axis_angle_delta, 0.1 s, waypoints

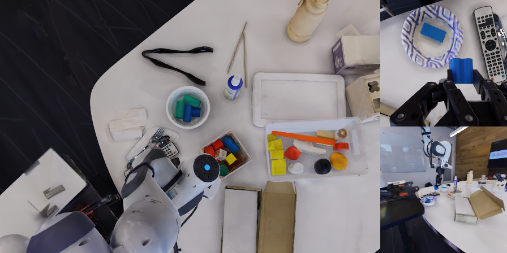R 409 -8 145, -24 12 -96, 36 93 3, 35. Camera 404 -88 1428, 12 14 -98, 76 -64 0

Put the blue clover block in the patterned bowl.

position: -4.8 -3.1 -1.1; rotation: 0.21 0.33 -0.92 18.0; gripper: 0.0
